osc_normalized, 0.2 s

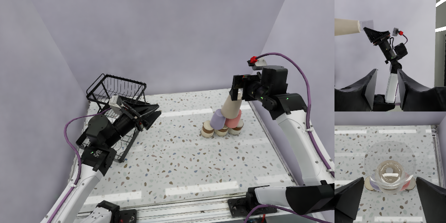R 383 -293 363, 89 1 -45, 1 -100 0, 87. L 265 77 428, 64 -76 10, -3 10 99, 34. Camera -108 56 873, 63 -3 -78, -9 -100 -3

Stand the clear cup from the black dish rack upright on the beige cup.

[-0.145, -0.007, 0.067, 0.000, -0.004, 0.000, -1.00, 0.000, 0.000, 0.000, 0.000, 0.000, 0.000, 0.23]
